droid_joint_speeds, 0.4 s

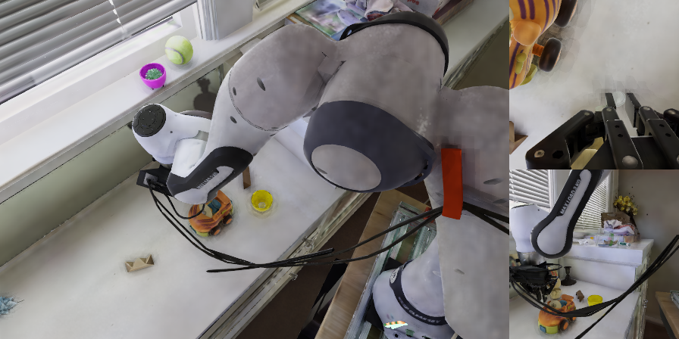R joints 7 34 -5 -114 -22 148 101, 617 -14 22, 5 -23 -97, 98 19 0, 19. Camera 234 301 828, 26 -45 -86, -86 -52 1

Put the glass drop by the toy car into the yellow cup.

[-0.18, -0.79, 0.11, -0.68, 0.25, -0.07, -0.56, 1.00]
